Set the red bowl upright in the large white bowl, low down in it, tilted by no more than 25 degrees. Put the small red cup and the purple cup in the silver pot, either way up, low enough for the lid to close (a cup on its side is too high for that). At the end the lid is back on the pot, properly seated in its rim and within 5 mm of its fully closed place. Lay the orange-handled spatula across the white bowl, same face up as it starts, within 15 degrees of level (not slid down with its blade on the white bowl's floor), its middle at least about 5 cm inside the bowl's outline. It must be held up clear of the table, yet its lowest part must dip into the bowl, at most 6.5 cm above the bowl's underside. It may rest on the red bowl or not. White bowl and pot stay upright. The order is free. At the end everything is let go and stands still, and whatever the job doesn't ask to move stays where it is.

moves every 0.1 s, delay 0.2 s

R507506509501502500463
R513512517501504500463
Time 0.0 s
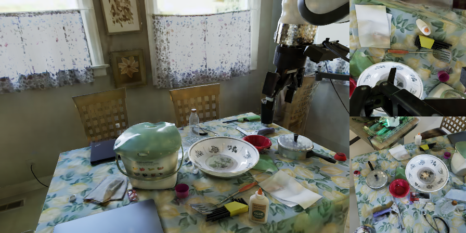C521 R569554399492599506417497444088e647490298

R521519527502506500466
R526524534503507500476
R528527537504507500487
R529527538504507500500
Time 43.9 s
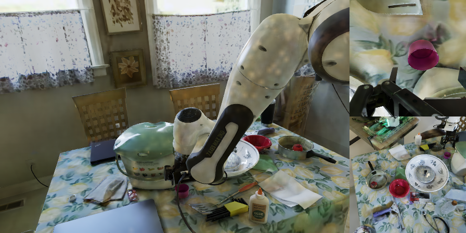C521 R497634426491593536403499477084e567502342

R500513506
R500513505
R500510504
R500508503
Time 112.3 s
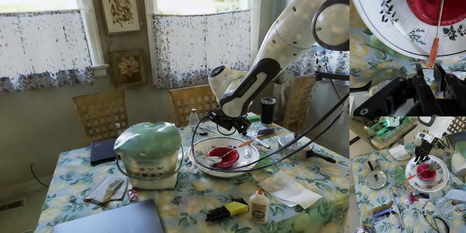C521 R569610476538588528449495586022e590495364

R499501502
R499501502
R499501502
hold
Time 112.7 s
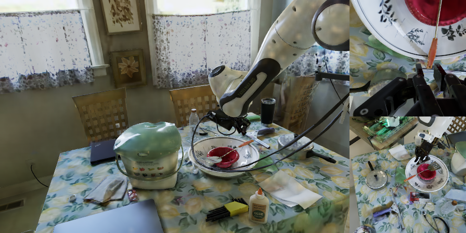C521 R569610477538588529449494586022e590495365

hold
hold
hold
hold
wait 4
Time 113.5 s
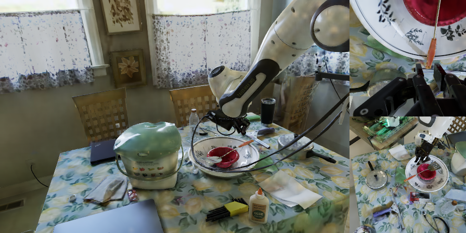C521 R569611477538588529448494585022e590496365

hold
hold
hold
hold
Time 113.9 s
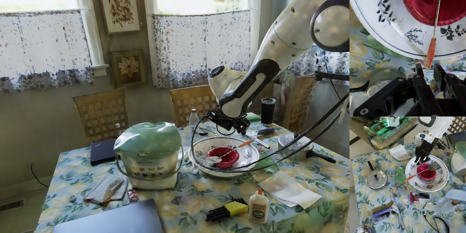C521 R569611477538588529448494585022e590496365

hold
hold
hold
hold
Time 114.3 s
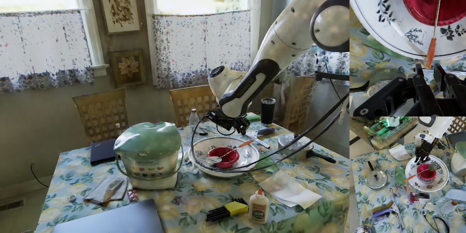C521 R569611477538588529448494585022e590496365

hold
hold
hold
hold
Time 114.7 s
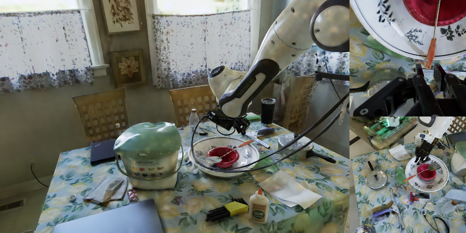C521 R568611477538588529449494586022e590496365

done
